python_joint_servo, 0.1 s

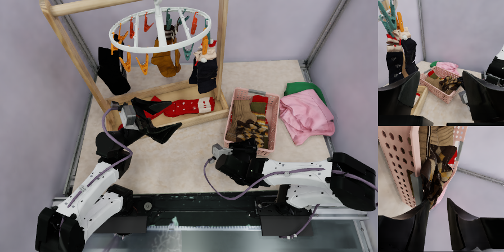R joints 68 70 28 -20 62 -34, 219 -188 121, 89 -13 -44, 44 -2 90, 34. L joints -21 48 24 56 42 -23, 218 96 354, 37 -84 39, -92 -40 2, 83. Camera -158 16 955, 48 4 -88, 0 -100 -4
right.servo_j([1.185, 1.224, 0.486, -0.345, 1.077, -0.589])
right.gripper.move(0.034)
left.servo_j([-0.363, 0.844, 0.422, 0.983, 0.725, -0.405])
left.gripper.move(0.083)

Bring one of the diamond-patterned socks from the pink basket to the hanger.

right.servo_j([1.184, 1.224, 0.506, -0.336, 1.063, -0.595])
